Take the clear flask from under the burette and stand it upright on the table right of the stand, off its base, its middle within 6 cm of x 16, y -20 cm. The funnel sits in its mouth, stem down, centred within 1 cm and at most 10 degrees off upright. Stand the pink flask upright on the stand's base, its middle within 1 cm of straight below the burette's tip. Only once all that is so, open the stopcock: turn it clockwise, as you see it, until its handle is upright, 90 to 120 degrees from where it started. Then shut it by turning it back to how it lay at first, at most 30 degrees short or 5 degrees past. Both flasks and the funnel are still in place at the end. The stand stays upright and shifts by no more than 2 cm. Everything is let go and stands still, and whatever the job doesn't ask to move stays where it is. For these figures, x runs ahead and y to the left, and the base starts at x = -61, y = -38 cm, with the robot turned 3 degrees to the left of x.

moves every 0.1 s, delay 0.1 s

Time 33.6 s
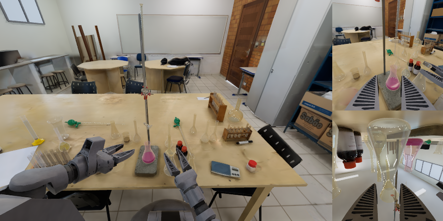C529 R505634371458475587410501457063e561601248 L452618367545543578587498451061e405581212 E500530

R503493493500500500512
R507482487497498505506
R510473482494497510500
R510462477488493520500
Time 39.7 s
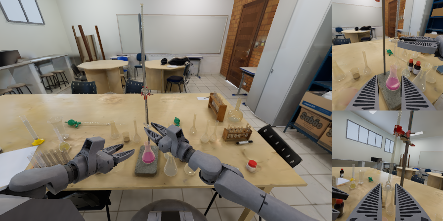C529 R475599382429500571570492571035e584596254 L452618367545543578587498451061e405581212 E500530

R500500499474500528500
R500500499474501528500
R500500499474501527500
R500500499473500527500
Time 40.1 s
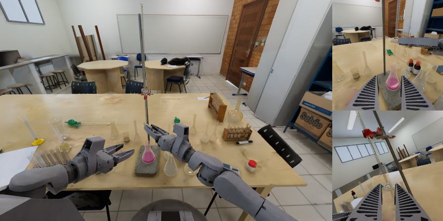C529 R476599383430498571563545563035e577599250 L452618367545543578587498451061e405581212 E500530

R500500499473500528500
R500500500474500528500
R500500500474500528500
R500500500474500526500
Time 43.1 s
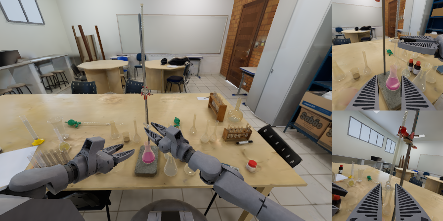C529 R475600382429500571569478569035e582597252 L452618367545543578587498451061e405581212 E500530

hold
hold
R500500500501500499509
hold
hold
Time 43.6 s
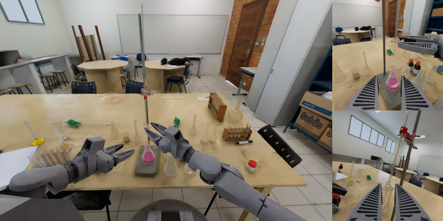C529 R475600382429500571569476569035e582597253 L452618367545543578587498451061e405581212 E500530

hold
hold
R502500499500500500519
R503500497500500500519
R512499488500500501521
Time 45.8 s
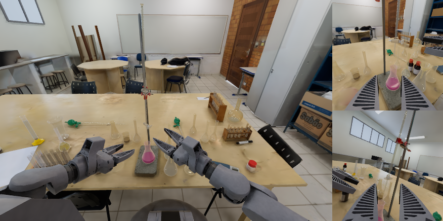C529 R490600367429500571569476569061e596591238 L452618367545543578587498451061e405581212 E500530

hold
hold
hold
hold
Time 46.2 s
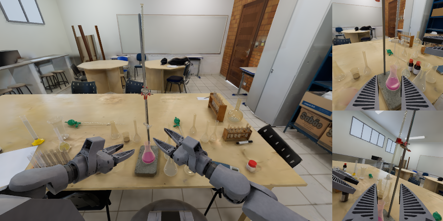C529 R490600367429500571569476569061e596591238 L452618367545543578587498451061e405581212 E500530

hold
hold
hold
hold
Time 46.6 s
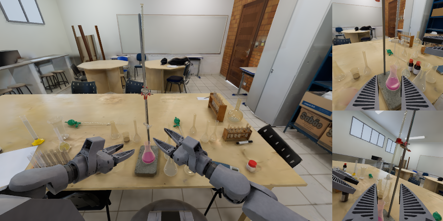C529 R490600367429500571569476569061e596591238 L452618367545543578587498451061e405581212 E500530

done
